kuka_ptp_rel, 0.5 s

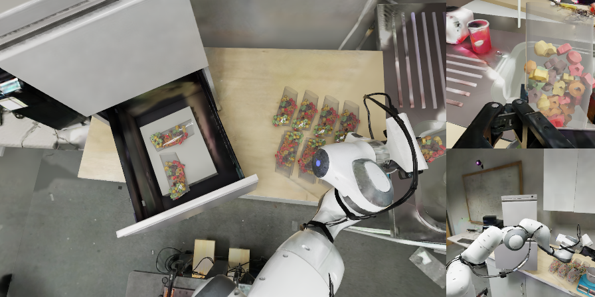R joints -37 48 -10 -70 -85 152 -72, 615 -675 228, 18 -90 -40, -98 -19 -2, 60. Camera 438 -208 952, 24 12 -96, 3 -99 -11

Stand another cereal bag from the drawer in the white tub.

PTP_REL {A1 1.80, A2 3.04, A3 -1.74, A4 -0.57, A5 -3.70, A6 -0.33, A7 6.62}
